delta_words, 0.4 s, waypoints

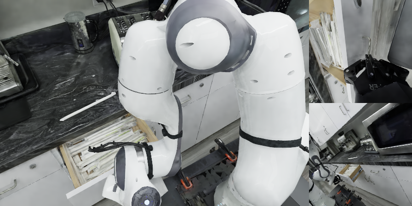R -114 828 309, -28 86 43, 45 52 -73, 8. Camera 702, 0 76 65, 100 0 0

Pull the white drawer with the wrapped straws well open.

R right 14 up 1 near 21 tipnear 1 tipright 1 close 8
